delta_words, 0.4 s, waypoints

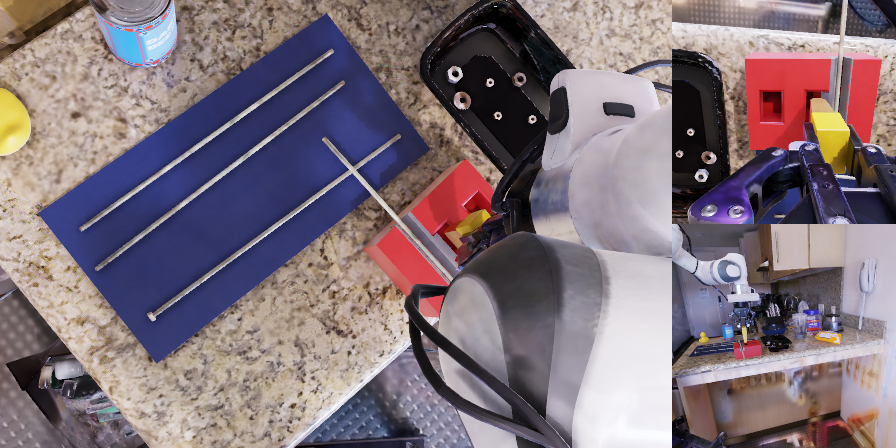R 246 569 57, 0 100 0, -73 0 -68, 23. Camera 708, 19 98 11, 98 -19 0

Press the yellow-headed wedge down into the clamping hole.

R down 16 tipaway 0 close 23
